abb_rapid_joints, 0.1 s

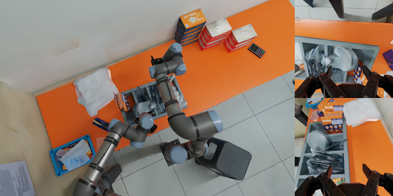R joints -98 -110 -87 -82 116 -94, 571 -400 203, -9 46 -88, 99 -7 -14, 87. L joints -139 -103 -99 -57 100 128, 334 -205 199, 25 -2 -97, -6 100 -3, 88. Camera 181 -168 1485, 20 -8 -98, -41 -91 0
T_ROB_R: MoveAbsJ [-98.4,-110.5,-87.2,-82.2,116.2,-94.5], vmax, fine, tool0;
T_ROB_R: g_MoveTo 87.1;
T_ROB_L: MoveAbsJ [-138.8,-103.2,-99.4,-57.1,99.8,128.3], vmax, fine, tool0;
T_ROB_L: g_MoveTo 87.6;

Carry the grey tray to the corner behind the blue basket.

T_ROB_L: MoveAbsJ [-143.1,-105.6,-98.6,-55.9,101.4,132.2], vmax, fine, tool0;
